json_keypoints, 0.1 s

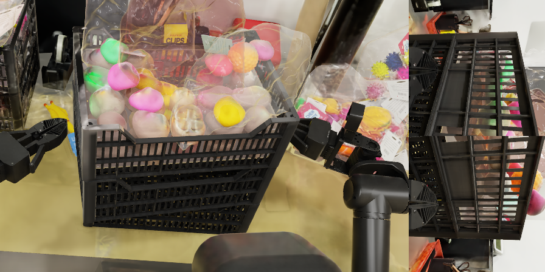R 578 -220 251, 51 86 0, 86 -51 0, 0. L 542 228 257, 64 -77 1, -77 -64 -1, 0. Camera -135 191 976, 65 -25 -72, -17 -97 19
{"right": {"points": [516.2, -323.2, 250.6, 568.9, -214.9, 251.1, 586.1, -225.2, 251.2]}, "left": {"points": [465.8, 320.4, 255.5, 534.3, 221.4, 256.8, 549.8, 234.1, 257.1]}}

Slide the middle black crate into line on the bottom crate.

{"right": {"points": [514.2, -322.5, 225.2, 566.0, -213.8, 225.3, 583.3, -223.9, 225.4]}, "left": {"points": [468.4, 318.7, 227.2, 537.3, 220.0, 227.7, 552.7, 232.8, 227.9]}}
